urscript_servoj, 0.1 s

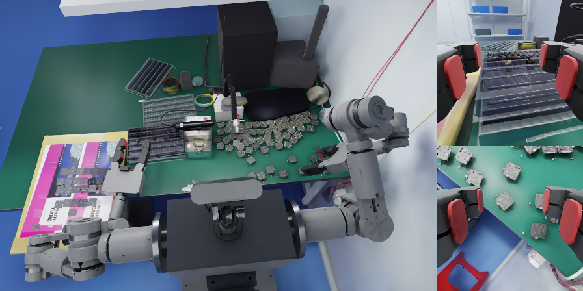R joints 30 97 22 108 -96 -83 45, 368 -462 110, 33 27 -90, 63 -78 -1, 106. L joints 62 35 7 -99 -102 -69 43, 588 415 98, 98 -18 -3, -18 -98 -5, 106. Camera -160 24 1284, 50 -3 -87, -10 -99 -2
servoj([0.5267, 1.6843, 0.3901, 1.8919, -1.6758, -1.4419, 0.7814]) # right
rq_move(0) # right
servoj([1.0818, 0.6129, 0.1299, -1.7284, -1.7884, -1.2080, 0.7587]) # left
rq_move(0) # left

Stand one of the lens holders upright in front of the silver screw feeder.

rq_move(1) # right
servoj([1.0830, 0.6175, 0.1327, -1.7176, -1.7834, -1.2103, 0.7498]) # left
